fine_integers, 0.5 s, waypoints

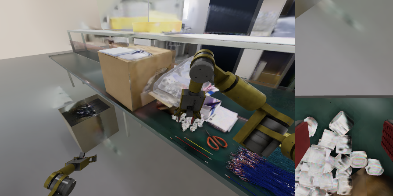R 527 -198 92, 21 -4 -98, 22 98 1, 61. L 569 423 -274, 74 1 -67, 2 -100 1, 83. Base. Camera 52 -2 533, 85 0 -53, 0 -100 -1
52745,-19819,9237,3265,29093,-173,6105,56856,42304,-27405,28649,392,12802,8300,0,0,0

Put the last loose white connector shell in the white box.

53503,-20079,7409,6123,27866,-468,4589,56848,42288,-27390,28647,386,12812,8300,0,0,-6
